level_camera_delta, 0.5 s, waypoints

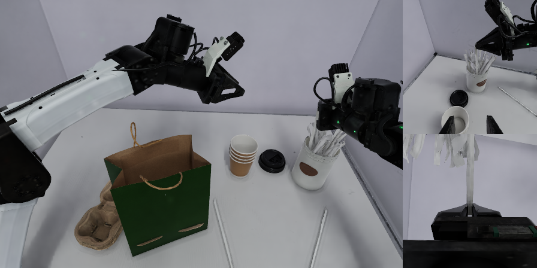R 328 371 547, -3 34 94, -99 12 -8, 4. L 90 304 514, 90 36 24, 26 0 -97, 31. Camera 676, 2 66 75, 100 -3 0

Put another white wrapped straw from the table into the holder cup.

R504502497505500504499 L500500500500500500501
